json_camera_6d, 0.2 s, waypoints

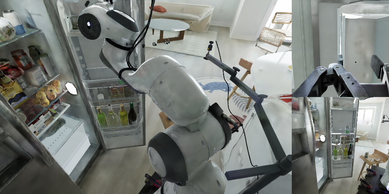R -150 -402 711, 3 -61 79, 1 79 61, 50. Camera 1778, 0 -75 -67
{"arm": {"position": [-0.150, -0.402, 0.711], "rotation": [1.000, 0.009, -0.030, 0.011, 0.795, 0.607], "gripper": 0.050}}

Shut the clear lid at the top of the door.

{"arm": {"position": [-0.169, -0.430, 0.719], "rotation": [1.000, 0.011, -0.022, 0.005, 0.791, 0.612], "gripper": 0.050}}
